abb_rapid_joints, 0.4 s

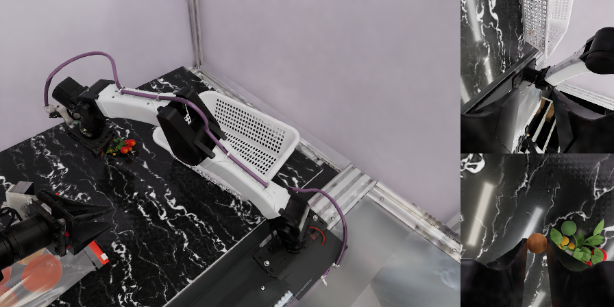R joints 23 148 137 -49 -3 -2, 541 -71 45, 45 24 -86, 44 -90 -2, 21. L joints -30 80 49 -5 41 -66, 238 13 188, 20 -88 -43, 11 -42 90, 40. Camera -126 2 698, 48 -42 -77, -66 -75 0
T_ROB_R: MoveAbsJ [22.8,147.6,136.8,-48.9,-2.6,-2.2], vmax, fine, tool0;
T_ROB_R: g_MoveTo 21.3;
T_ROB_L: MoveAbsJ [-30.2,79.7,49.0,-4.8,41.3,-65.6], vmax, fine, tool0;
T_ROB_L: g_MoveTo 40.3;

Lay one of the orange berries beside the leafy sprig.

T_ROB_R: MoveAbsJ [22.7,150.7,140.0,-45.6,-1.1,-2.0], vmax, fine, tool0;
T_ROB_R: g_MoveTo 3.5;
T_ROB_L: g_MoveTo 40.4;
